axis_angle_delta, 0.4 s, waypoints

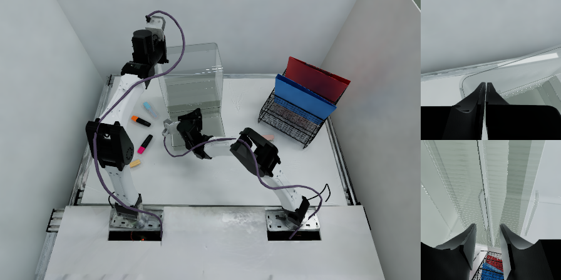R 435 78 114, 96 14 -24, 25 -2 97, 29. L 579 201 339, 95 -17 -26, -18 -98 0, 0. Camera -166 17 965, 48 0 -88, 0 -100 0

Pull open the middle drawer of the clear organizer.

right position: 0.4 0.3 -1.0; rotation: -0.95 0.03 0.30 2.3; gripper: 2.9
left position: -0.1 0.0 -1.3; rotation: 0.24 0.97 0.00 2.1
